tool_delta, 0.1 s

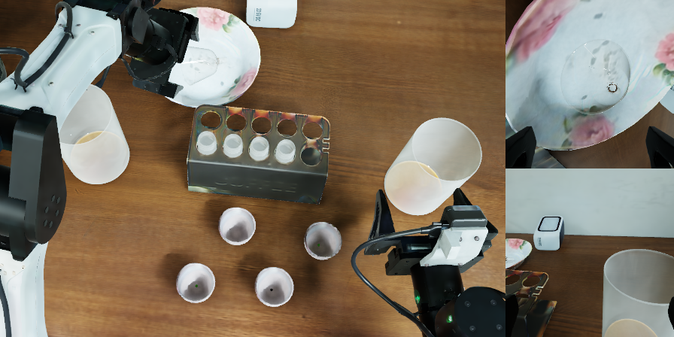R 243 672 238, -6 9 99, 100 4 5, 99. L -76 760 494, 37 87 31, 29 -43 85, 74. Camera 856, 4 92 38, 100 -4 0

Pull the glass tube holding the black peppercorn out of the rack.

R500500500 L456479436482502560493
